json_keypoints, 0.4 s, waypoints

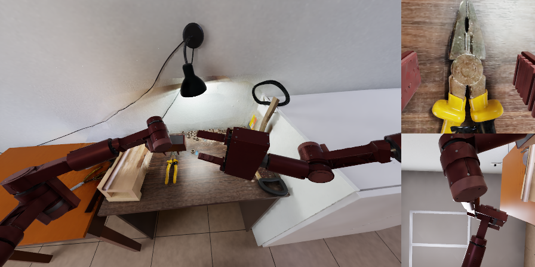R 520 -4 303, 32 95 1, 3 0 -100, 92. L 701 153 52, 34 2 -94, 4 -100 -1, 58. Base. Camera 258 -2 605, 72 1 -69, -1 -100 -2
{"right": {"points": [482.5, -117.5, 301.7, 518.6, -3.8, 359.1, 522.1, -3.5, 247.2]}, "left": {"points": [660.7, 150.0, 164.6, 702.9, 113.7, 51.4, 699.5, 191.5, 52.0]}, "base": [0.0, 0.0, 0.000]}

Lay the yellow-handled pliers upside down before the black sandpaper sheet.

{"right": {"points": [482.3, -117.5, 301.7, 518.5, -3.8, 359.1, 522.0, -3.5, 247.3]}, "left": {"points": [658.6, 151.1, 181.7, 700.9, 115.1, 68.5, 697.4, 192.5, 69.0]}}
